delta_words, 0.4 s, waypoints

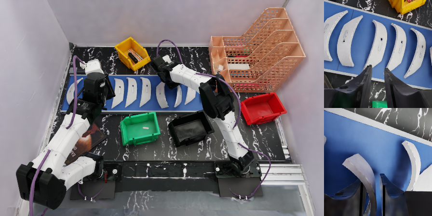R 92 896 643, 27 78 56, 82 -49 28, 16. L -223 735 505, -9 49 87, 96 -18 20, 17. Camera 946, 1 87 49, 100 -1 0

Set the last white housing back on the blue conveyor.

R right 2 up 7 near 6 tipleft 2 close 7 L right 0 close 1
